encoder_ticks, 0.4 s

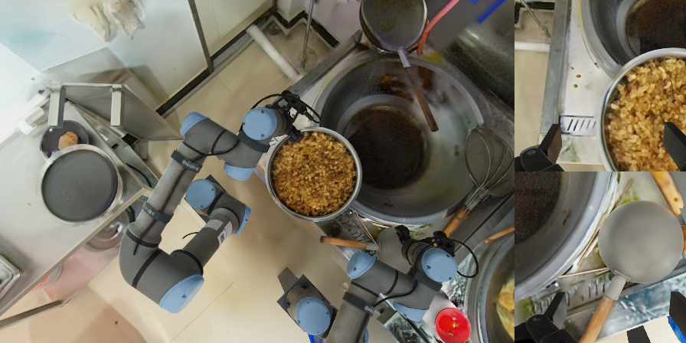R joints -72 -66 -118 -75 85 41, 394 -332 287, 21 -3 -98, -40 -92 -6, 88. L joints -76 -55 -112 -76 84 11, 374 232 414, 46 1 -89, 2 -100 0, 87. Camera 60 48 1380, 13 14 -98, 73 -69 0
1234,1298,701,1197,3014,2516,88,1188,1421,774,1183,3008,2173,87

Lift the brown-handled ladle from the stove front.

1233,1176,640,1221,3047,2775,88,1188,1421,774,1183,3008,2173,87
